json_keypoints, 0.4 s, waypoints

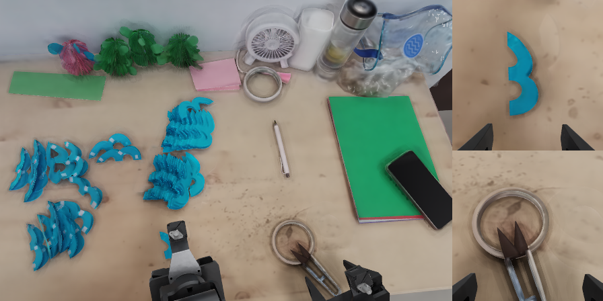R 461 -104 62, 69 27 -67, 37 -93 1, 75. L 464 157 82, 33 22 -92, 26 -96 -13, 47. Camera 458 98 666, 37 -2 -93, 1 -100 3
{"right": {"points": [378.1, -136.0, 142.5, 443.1, -59.9, 61.0, 478.5, -148.0, 62.3]}, "left": {"points": [424.2, 130.4, 191.7, 473.2, 124.7, 77.2, 455.3, 189.2, 86.3]}}

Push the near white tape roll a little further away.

{"right": {"points": [387.9, -120.8, 133.3, 447.2, -42.0, 50.0, 486.0, -129.1, 49.7]}, "left": {"points": [420.2, 133.6, 191.4, 469.4, 127.4, 77.0, 451.7, 192.5, 86.1]}}
